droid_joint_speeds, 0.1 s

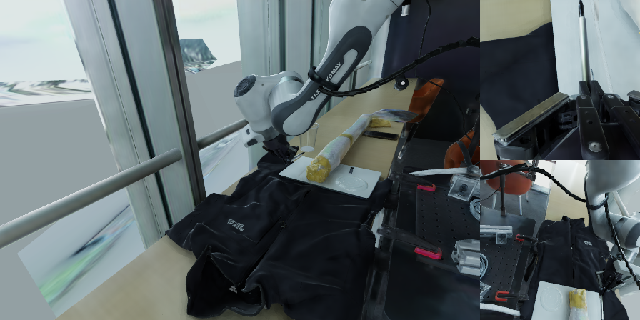R joints 8 50 -3 -86 -39 124 -53, 669 -54 79, -7 -56 -82, -99 10 2, 9. Camera 328 621 443, 58 -70 -42, -79 -60 -8

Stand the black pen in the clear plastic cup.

[0.00, 0.00, 0.00, 0.00, 0.00, 0.00, 0.00, 1.00]
